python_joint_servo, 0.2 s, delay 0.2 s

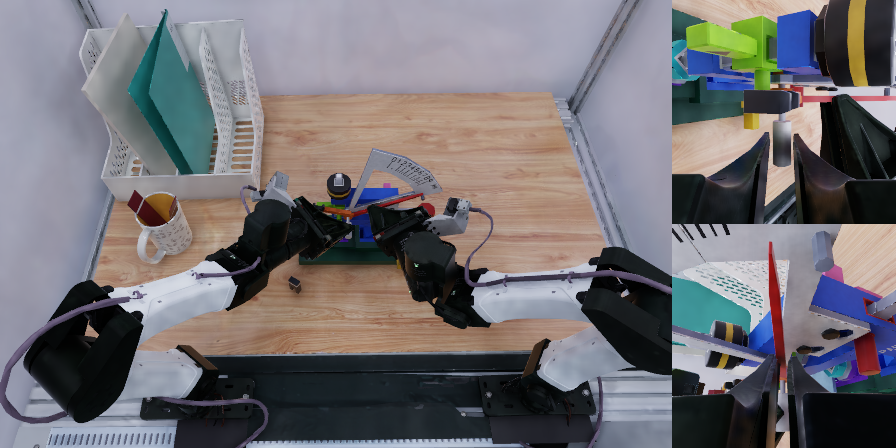R joints 58 82 30 43 46 68, 292 -24 177, 97 20 -12, -1 -49 -87, 6. L joints -38 70 29 21 3 -66, 272 40 153, 70 -62 -36, 0 -50 87, 13. Camera -200 51 920, 53 0 -85, -1 -100 -1
right.servo_j([1.012, 1.428, 0.524, 0.742, 0.801, 1.194])
right.gripper.move(0.006)
left.servo_j([-0.662, 1.223, 0.511, 0.358, 0.061, -1.155])
left.gripper.move(0.013)

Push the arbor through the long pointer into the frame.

right.servo_j([1.011, 1.428, 0.524, 0.742, 0.802, 1.194])
right.gripper.move(0.000)
left.servo_j([-0.634, 1.266, 0.542, 0.368, 0.090, -1.143])
left.gripper.move(0.000)
